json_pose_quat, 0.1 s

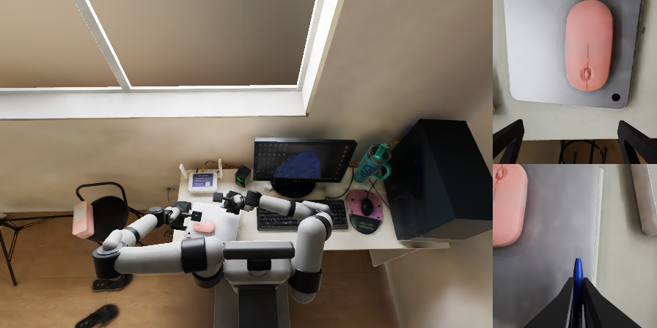R 324 130 90, 11 54 -84, 99 -11 5, 9. L 258 303 122, 14 -24 -96, -97 16 -18, 79. Camera -145 36 1300, 51 -1 -86, -1 -100 0
{"right": {"position": [0.324, 0.130, 0.090], "rotation": [0.171, -0.709, -0.644, -0.229], "gripper": 0.009}, "left": {"position": [0.258, 0.303, 0.122], "rotation": [0.023, 0.635, -0.760, 0.139], "gripper": 0.079}}

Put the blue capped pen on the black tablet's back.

{"right": {"position": [0.321, 0.157, 0.084], "rotation": [0.172, -0.713, -0.641, -0.227], "gripper": 0.000}, "left": {"gripper": 0.080}}
